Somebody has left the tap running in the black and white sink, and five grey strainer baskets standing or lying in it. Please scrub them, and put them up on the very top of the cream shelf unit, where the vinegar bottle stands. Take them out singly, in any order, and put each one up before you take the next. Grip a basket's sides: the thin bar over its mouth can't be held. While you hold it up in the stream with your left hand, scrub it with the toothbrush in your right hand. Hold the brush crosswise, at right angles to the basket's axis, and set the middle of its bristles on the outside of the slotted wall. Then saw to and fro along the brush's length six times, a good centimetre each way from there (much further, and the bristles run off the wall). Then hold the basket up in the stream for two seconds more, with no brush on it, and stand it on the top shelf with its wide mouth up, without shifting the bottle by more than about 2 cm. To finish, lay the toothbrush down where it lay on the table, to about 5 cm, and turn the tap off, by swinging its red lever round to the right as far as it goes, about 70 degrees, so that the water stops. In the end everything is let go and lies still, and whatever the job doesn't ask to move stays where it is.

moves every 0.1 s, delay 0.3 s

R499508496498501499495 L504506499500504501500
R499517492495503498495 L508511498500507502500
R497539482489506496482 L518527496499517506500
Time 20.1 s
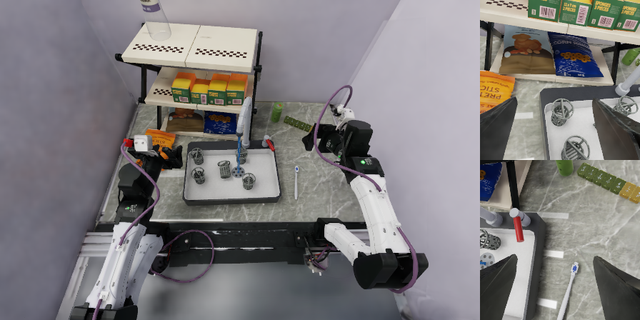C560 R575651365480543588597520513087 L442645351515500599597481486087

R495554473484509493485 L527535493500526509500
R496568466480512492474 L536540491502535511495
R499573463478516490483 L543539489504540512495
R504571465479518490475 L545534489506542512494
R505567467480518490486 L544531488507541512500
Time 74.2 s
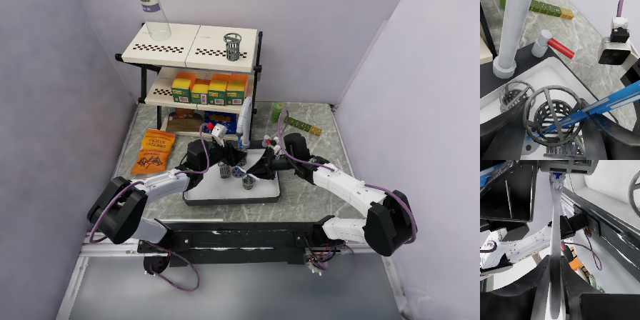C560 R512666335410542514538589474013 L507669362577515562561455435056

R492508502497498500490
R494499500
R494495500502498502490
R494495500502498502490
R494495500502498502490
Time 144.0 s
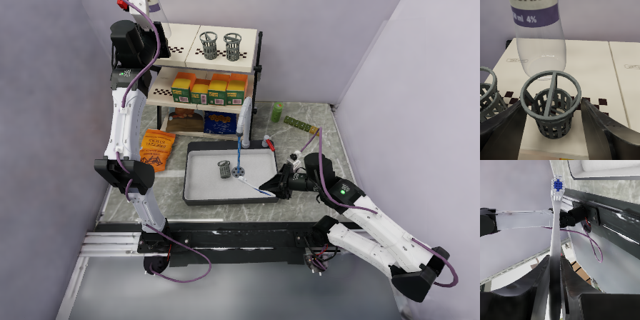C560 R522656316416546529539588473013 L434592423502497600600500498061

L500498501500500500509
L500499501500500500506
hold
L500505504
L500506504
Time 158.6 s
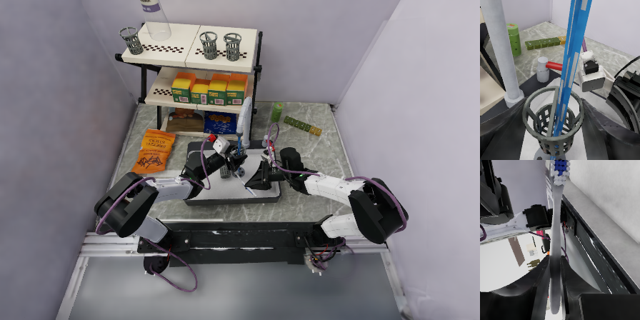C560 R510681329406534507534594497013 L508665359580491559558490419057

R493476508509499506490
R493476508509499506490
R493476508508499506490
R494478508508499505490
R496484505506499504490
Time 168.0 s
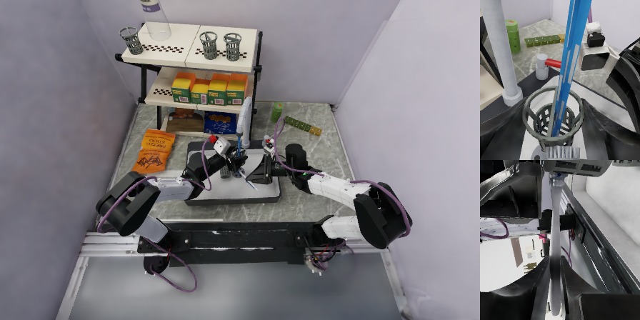C560 R511673332404525512526596507013 L508666359580492560559489420057

R487508519496500497490
R485502520
R491499511
R496498503
R503498493502500500490
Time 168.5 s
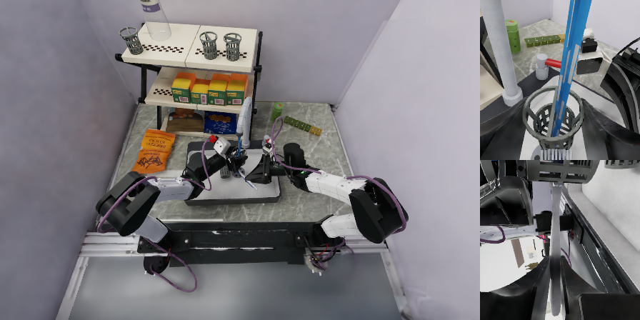C560 R510675334404528511528596503013 L509666359580492560559489420057

R507498486
R509498483
R508500485502501500490
R502504496
R497508504497500498490
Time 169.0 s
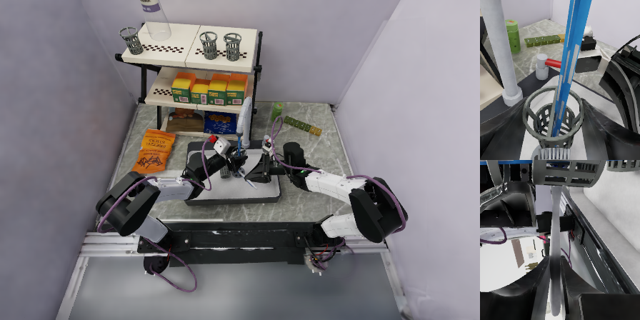C560 R511674334404527512527596505013 L509666359580492560559489420057

R490507513497500498490
R486506520497500498490
R486500520
R487497517500500499490
R495496506
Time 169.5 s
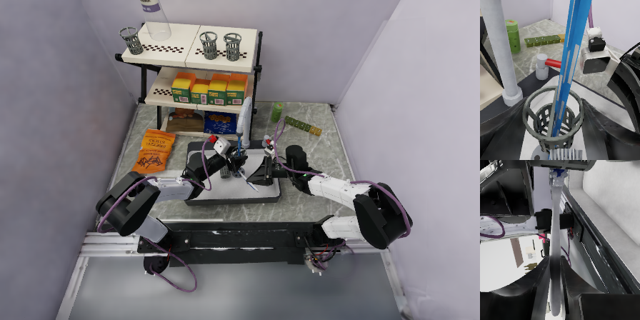C560 R511675332404527512528596504013 L509666359580492560559489420057

R500496497502500500490
R505497489
R509497483503500501490
R508499485
R505503491
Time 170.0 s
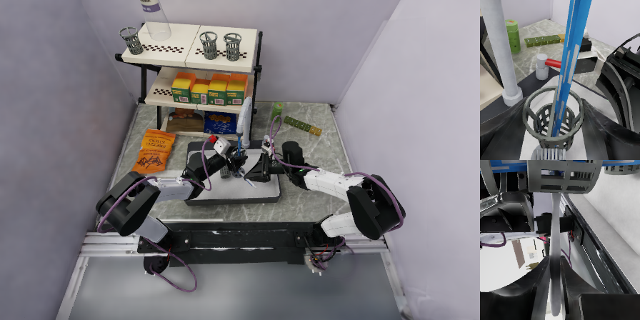C560 R510675335404527511528596503013 L509666359580492560559489420057

R497504503499500499490
R492506511498500498490
R488506508498498498490
R485503504498497498490
R484499499500496499490
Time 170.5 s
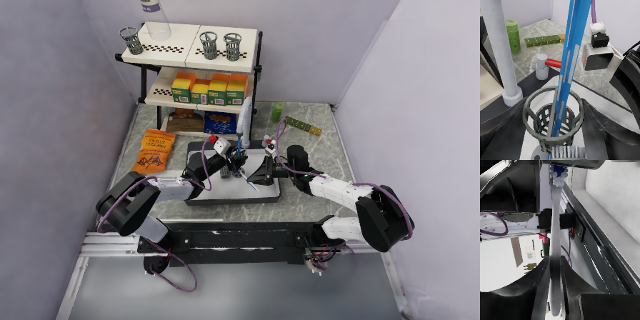C560 R512674331404526512527596506013 L509666359580492560559489420057

R484497496501495500490
R486499496500496499490
R489499498500497499490
R491498499
R492498500
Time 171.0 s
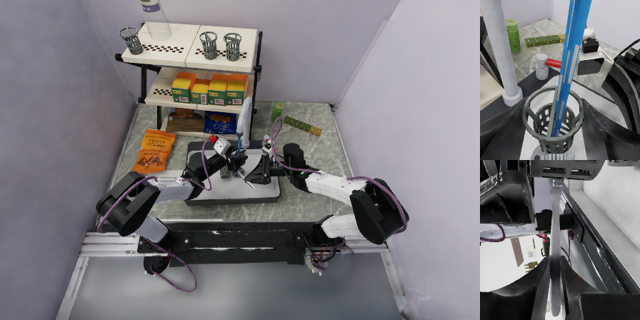C560 R510675333404527510528596504013 L509666359580492560559489420057

R493499499
R493499499
R494500499
R496502499
R499503499
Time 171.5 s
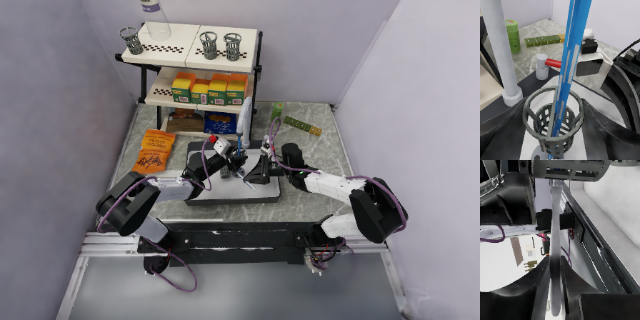C560 R509674333404527509528596505013 L509666359580492560559489420057

R500502499
hold
hold
hold
hold
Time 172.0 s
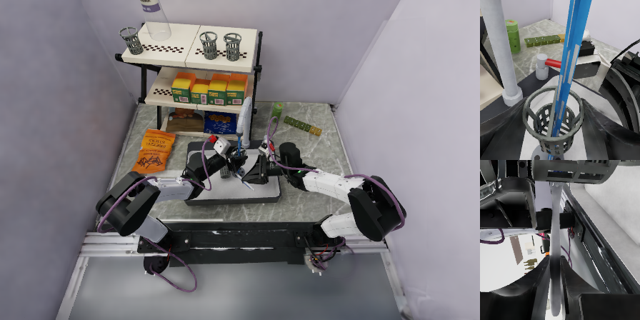C560 R507675332404528508529596504013 L509666359580492560559489420057

R504499494
R508498488
R516496475
R524496464
R526499460
R525502462
R519507472496500498490
R514509478496500498490
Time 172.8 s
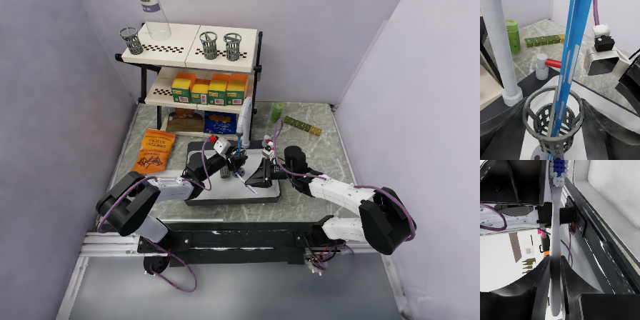C560 R511672326404527509527596507013 L509666359580492560559489420057

R509510487496499498490
R506511491495499498490
R504511493495499498490
R504510494496499499490
R503509494497499499490
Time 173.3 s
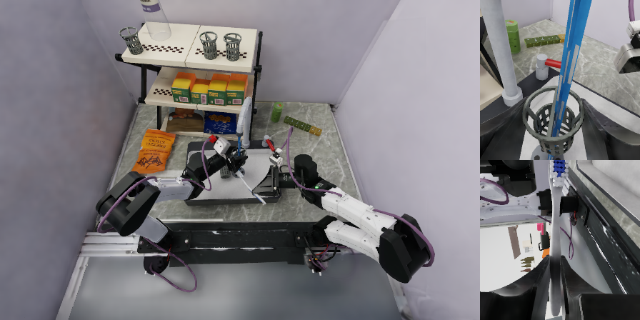C560 R516670318404526509527596508013 L509666359580492560559489420057

R503509494497499499490
R503507495
R502503497
R501500498
hold
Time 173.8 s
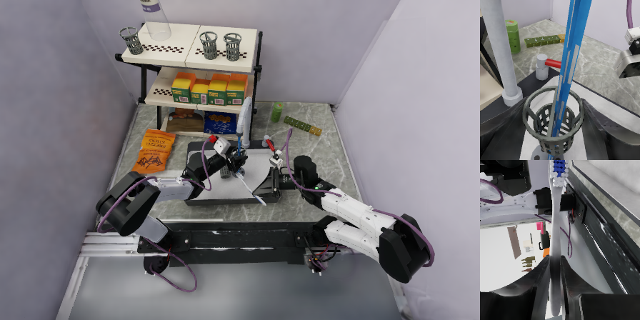C560 R517672317404528509528596506013 L509666359580492560559489420057

hold
hold
hold
hold
L494495502500499501490
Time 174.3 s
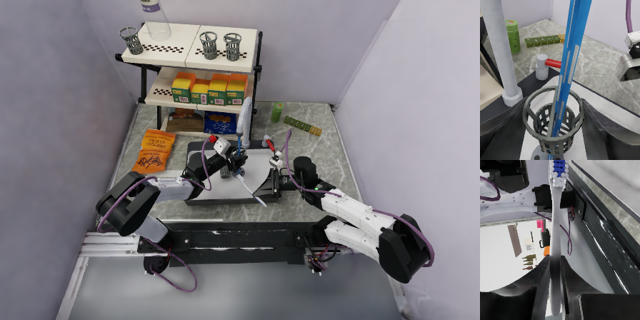C560 R517672316404528507528596506013 L509666359580492560559489420057

L488489505500498501490
L472472511500494501490
L457455517502492501490
L448441522502490501490
L448437523502490502490
L453443524499489504490
L457450525496488506490
L460452528494487506490
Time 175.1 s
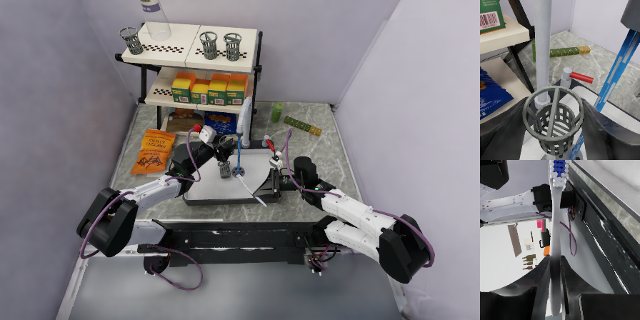C560 R517672316404528507528596506012 L494651366571488569568491428057

L461450530494486506490
L462447532495484505490
L463447535495482505490
L464451539494480505490
L463454541493479505490
